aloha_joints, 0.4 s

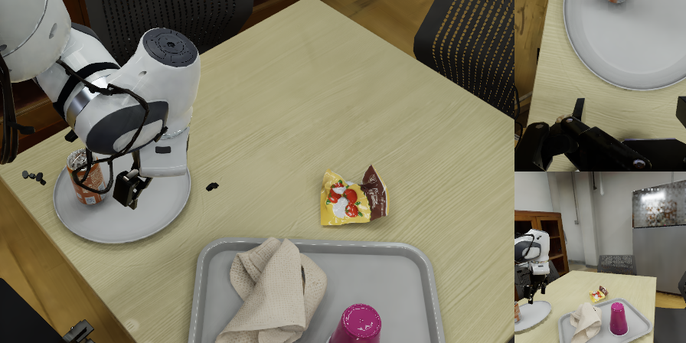R joints 13 10 4 -143 29 152 73, 442 161 149, -4 24 -97, 100 9 -2, 86. Camera 53 -414 977, 49 42 -76, 65 -76 0
[0.226, 0.177, 0.063, -2.499, 0.508, 2.646, 1.282, 1.00]

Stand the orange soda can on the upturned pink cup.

[0.389, 0.219, 0.061, -2.447, 0.244, 2.691, 1.636, 1.00]
